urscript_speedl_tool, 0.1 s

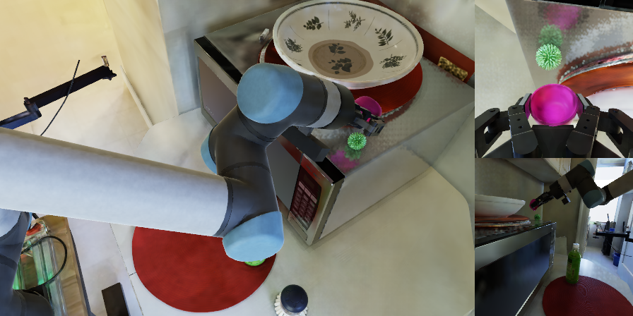R 233 469 468, 69 57 44, -59 10 80, 55. Camera 850, 0 79 61, 100 0 0

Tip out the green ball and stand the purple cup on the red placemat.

speedl(in_tool([0.194, 0.160, -0.168, -0.05, 0.91, -0.79]), a=5)
rq_move(211)
